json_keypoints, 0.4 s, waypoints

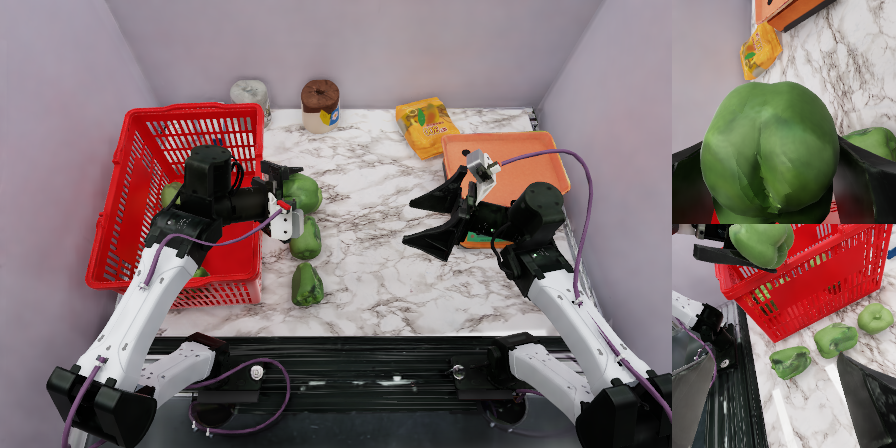R 220 -98 308, 27 96 3, 91 -25 -34, 103. L 268 112 314, 35 -87 -34, -69 1 -72, 77. Camera -159 45 959, 49 0 -87, 0 -100 0
{"right": {"points": [186.8, -213.5, 304.3, 163.8, -82.8, 328.9, 275.7, -113.5, 286.9]}, "left": {"points": [226.5, 217.0, 355.2, 235.0, 112.9, 278.8, 301.9, 112.0, 348.9]}}

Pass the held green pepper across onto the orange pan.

{"right": {"points": [190.3, -197.7, 309.9, 161.9, -68.1, 335.5, 275.6, -94.3, 293.4]}, "left": {"points": [234.5, 128.3, 327.8, 236.2, 13.5, 282.9, 253.6, 6.8, 335.7]}}
